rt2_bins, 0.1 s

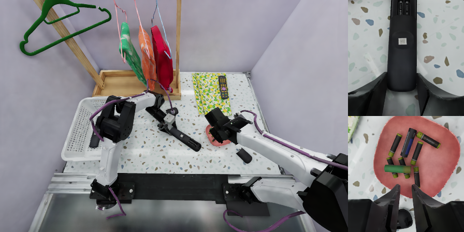R 268 -198 69, 42 -32 -85, -77 -62 -15, 17. L 302 31 19, -50 -75 -43, -84 55 3, 46. Camera 29 26 703, 47 0 -88, 1 -100 0

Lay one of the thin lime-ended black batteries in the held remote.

0 127 129 127 125 126 130 205 128 128 128 128 128 128 254
